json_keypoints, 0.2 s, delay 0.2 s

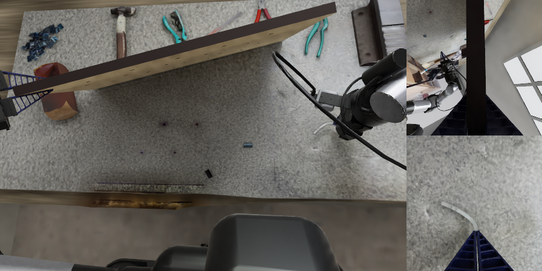R 396 -235 34, 7 24 -97, 95 -31 -1, 4. L 377 385 346, 43 -77 -47, 88 23 42, 18. Camera 151 6 863, 24 13 -96, 4 -99 -12
{"right": {"points": [387.2, -263.7, 149.8, 384.6, -231.0, 33.7, 407.4, -238.6, 33.6]}, "left": {"points": [325.6, 477.7, 403.1, 393.5, 389.5, 354.3, 360.2, 380.8, 338.5]}}

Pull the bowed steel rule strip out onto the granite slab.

{"right": {"points": [386.3, -271.7, 154.4, 386.5, -239.5, 38.4, 405.5, -245.8, 38.4]}, "left": {"points": [325.6, 477.8, 402.9, 385.6, 387.6, 350.3, 368.0, 383.0, 342.0]}}
